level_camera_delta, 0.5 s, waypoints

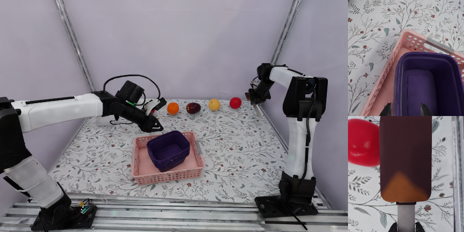R 450 525 756, 5 93 36, 100 -2 -9, 17. L -71 457 490, 67 71 21, 48 -20 -85, 29. Camera 638, -1 63 78, 100 2 0

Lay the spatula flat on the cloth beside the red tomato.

R531553528499497503495 L501501501500500500499
